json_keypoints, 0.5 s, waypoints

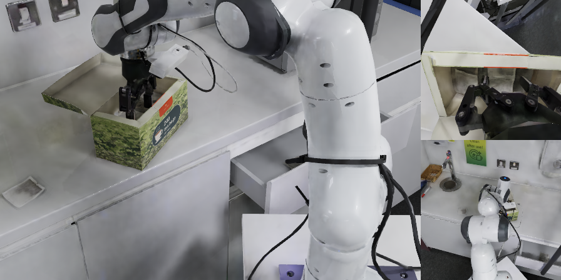R 415 420 73, -8 1 -100, -94 34 8, 87. Camera -651 217 784, 81 2 -59, 3 -100 0
{"arm": {"points": [424.0, 418.0, 193.0, 464.9, 401.7, 69.2, 364.2, 437.7, 77.6]}}

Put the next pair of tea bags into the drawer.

{"arm": {"points": [424.5, 418.2, 173.8, 467.2, 403.3, 50.4, 366.4, 439.3, 57.7]}}
